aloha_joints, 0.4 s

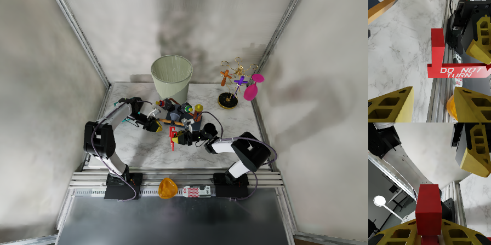R joints 42 88 25 72 -59 51, 163 26 222, -16 98 7, 70 17 -69, 14. L joints -10 97 72 -73 62 49, 240 101 189, -24 -86 -45, -71 -16 69, 36. Camera -172 -11 952, 51 -2 -86, 0 -100 2
[-0.180, 1.687, 1.249, -1.273, 1.089, 0.853, 0.39, 0.726, 1.539, 0.439, 1.248, -1.025, 0.885, 0.15]

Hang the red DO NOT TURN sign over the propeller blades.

[-0.180, 1.687, 1.249, -1.273, 1.089, 0.853, 0.38, 0.724, 1.544, 0.447, 1.240, -1.024, 0.889, 0.00]
